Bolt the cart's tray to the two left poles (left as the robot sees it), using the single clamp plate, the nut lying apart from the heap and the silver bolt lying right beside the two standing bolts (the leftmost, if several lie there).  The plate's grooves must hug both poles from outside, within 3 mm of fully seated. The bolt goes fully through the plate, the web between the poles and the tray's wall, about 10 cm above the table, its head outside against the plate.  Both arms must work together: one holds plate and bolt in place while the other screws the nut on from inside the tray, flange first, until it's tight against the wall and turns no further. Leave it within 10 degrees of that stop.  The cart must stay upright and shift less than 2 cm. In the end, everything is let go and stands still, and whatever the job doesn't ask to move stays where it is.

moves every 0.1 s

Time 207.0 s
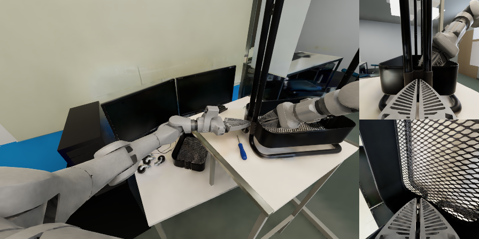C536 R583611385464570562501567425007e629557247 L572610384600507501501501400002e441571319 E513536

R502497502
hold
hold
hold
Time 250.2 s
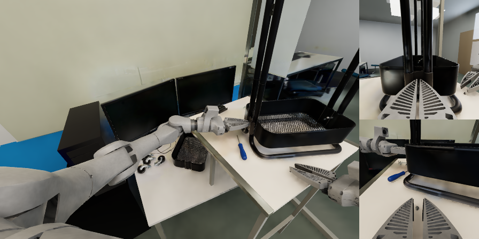C536 R598630335464542584592500539022e615565185 L572610385600507501501501400003e441571319 E513536

R498504497499506500500
R499504498500506500496
R500504500500510500500
R498505498499511500500
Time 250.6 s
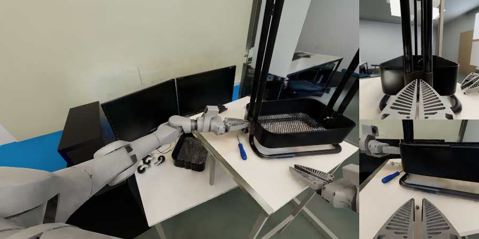C536 R598631335475542587596500527019e612565181 L572610385600507501501501400003e441571319 E513536

R498503498499507500500
R498503498500505500500e491505493
R499503498500507500500e490507493
R500501500500505499500
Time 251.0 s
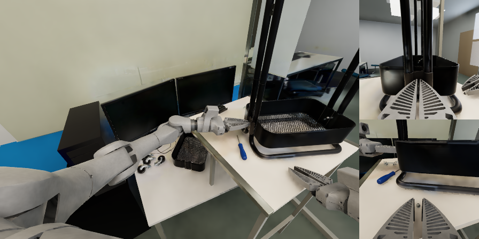C536 R597632334484542589598500518019e608567178 L572610385600507501501501400003e441571319 E513536

R499501501
R500502501
hold
hold
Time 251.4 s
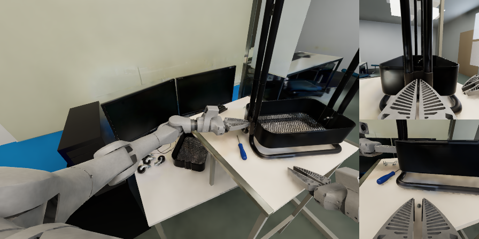C536 R597633335484542589598500517019e608567178 L572610385600507501501501400003e441571319 E513536

hold
hold
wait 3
R500501500
R501502500
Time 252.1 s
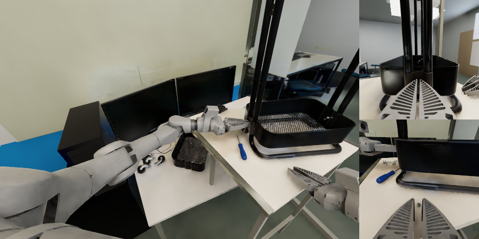C536 R597633335484543589598500517019e608567178 L572610385600507501501501400003e441571319 E513536

hold
hold
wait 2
R500501500500500501488
R500501500500500501488
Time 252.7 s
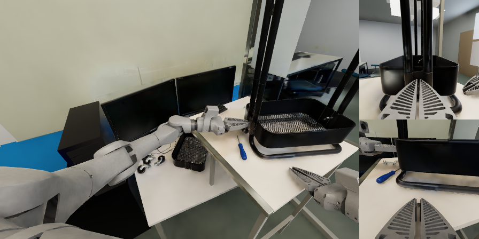C536 R597633335484542589598500518008e608567178 L572610385600507501501501400003e441571319 E513536

hold
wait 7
R500499500 L499500500
R500498500 L498501500
R500496500 L499503500
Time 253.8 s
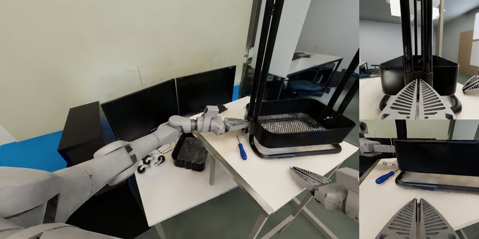C536 R598633335484542589599500517007e608567178 L572610385600507501501501400003e441571319 E513536

R499496499 L499504500
R497498499 L500503500
R497498499
R498496499 L501501499
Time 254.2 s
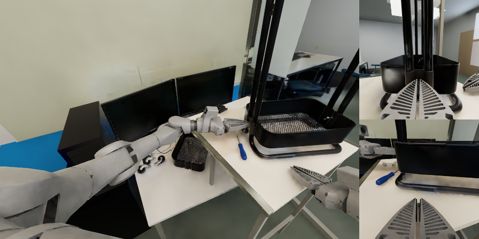C536 R598631335484542589599500517007e608567178 L572611385600507502502500400003e442571319 E513536

R498496499 L502500499
R498497499 L502500499
R498498499
R497498499
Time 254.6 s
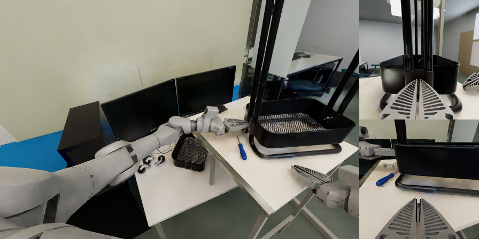C536 R598630335485542589599500517007e608567178 L572611385600507502502500400003e442571319 E513536

R497498499
R498497499
R498497499
R497497499 L501500500
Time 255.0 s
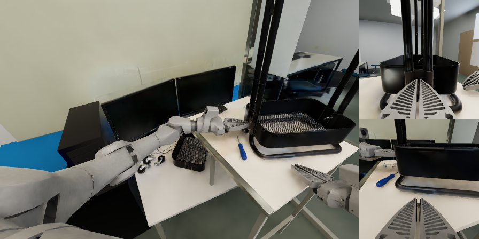C536 R598629335485542589599500517007e608566178 L572611385600507502502500400003e442571319 E513536

R497498499
R497498499 L501499500
R498498499
R498497499
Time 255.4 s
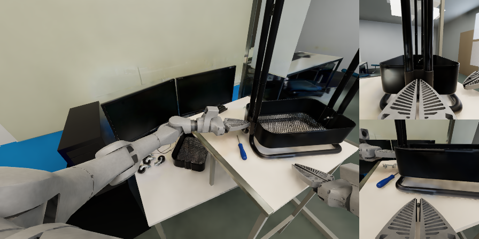C536 R598628335485542589599500517007e608566177 L572611385600507502502501400003e442571319 E513536

R497498499
R496499499
R497500499
R498500499
R498500499
R498500499
R498500499
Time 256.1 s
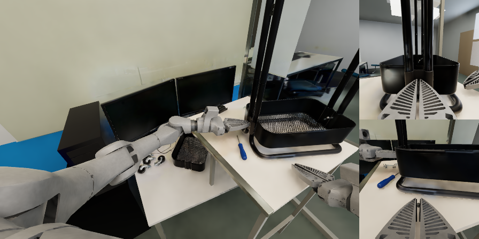C536 R598628335484542589599500517007e608566177 L572611385600507502502501400003e442571319 E513536

hold
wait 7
R500496501501499498500
R500492501502497496500
R499484501504494491500
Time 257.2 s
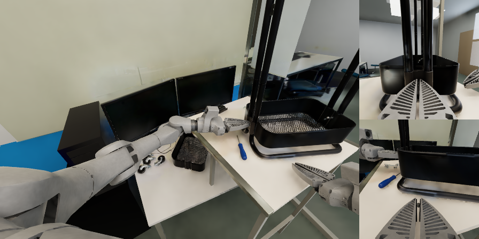C536 R598626335484541590598495520007e609565177 L572610385600507501501501400003e442571319 E513536

R498475502506491487500
R495471503508488482500
R494470503509487479500
R491473504509488477500
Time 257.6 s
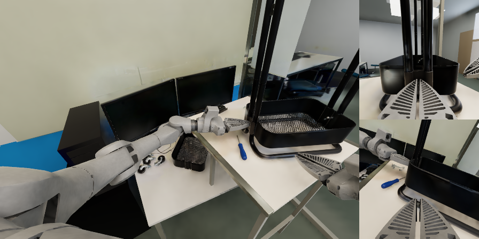C536 R597614336480537591588466533007e610561176 L572610385600507501501501400003e442571319 E513536

R489478504509490477500
R488479505509490477500e501497500
R488479505509490477500e501498501
R489478506509490477500
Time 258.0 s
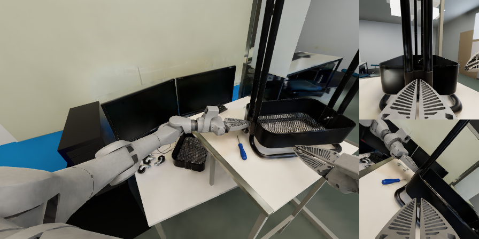C536 R594606338479533592565434538007e611559176 L572610385600507501501501400003e442571319 E513536

R489478506509490476500
R488479506509490476500
R487480505509489477500
R488482505509489477500
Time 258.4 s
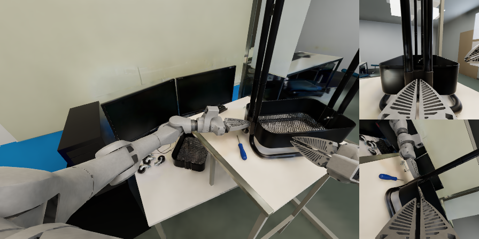C536 R591598341477529593532412536007e613556178 L572610385600507501501501400003e442571319 E513536

R489484505509490476500e503500505
R491488506508490476500e504501506
R493489508507490476500
R495492508507490475500
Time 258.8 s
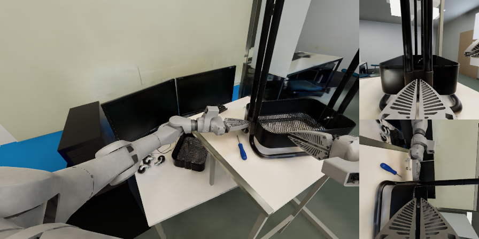C536 R589593343475528593493404528007e615555180 L572610385600507501501501400003e442571319 E513536

R495494507507490475500
R495496507506490475500
R495497507506490475500
R495498506506490475500
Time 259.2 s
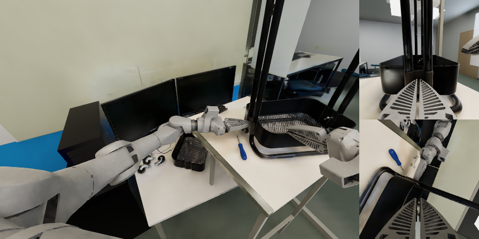C536 R588590347473529592455412515007e618554184 L572610385600507501501501400003e442571319 E513536

R496498506506490475500e504502509
R496498506506490475500e504503509
R497494508506491475500
R497494508506491475500
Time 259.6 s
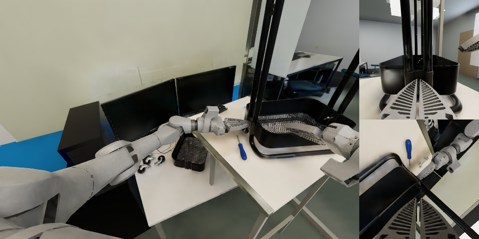C536 R588589349473532591425434501007e620553188 L572610385600507501501501400003e442571319 E513536

R495496507507490475500
R495497507507489475500
R496496507506490475500
R498499509505488476500
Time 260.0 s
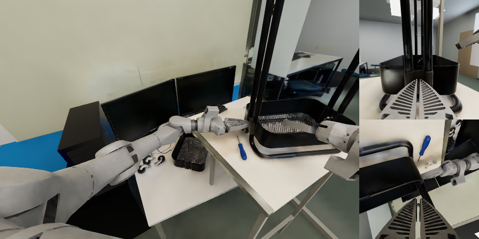C536 R587586352472533590408465484007e623552192 L572610385600507501501501400003e442571319 E513536

R498502510505485477500e506503518
R501505512505484478500e506504521
R503501514506484478500
R502502514506484478500
